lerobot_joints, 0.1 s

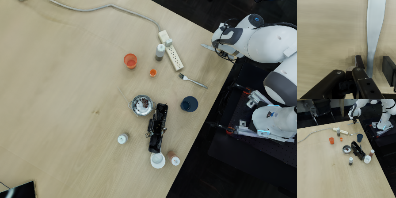R joints 7 42 -37 -135 69 154 88, 345 -294 14, 0 0 -100, 4 -100 0, 30. Camera 585 283 1034, 3 -11 -99, -90 -44 2
{"j1.pos": 7.3, "j2.pos": 41.7, "j3.pos": -36.9, "j4.pos": -134.8, "j5.pos": 68.7, "j6.pos": 154.3, "j7.pos": 88.2, "grip.pos": 34}

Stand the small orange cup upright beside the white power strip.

{"j1.pos": 9.7, "j2.pos": 39.3, "j3.pos": -38.8, "j4.pos": -136.3, "j5.pos": 65.9, "j6.pos": 154.1, "j7.pos": 90.8, "grip.pos": 34}
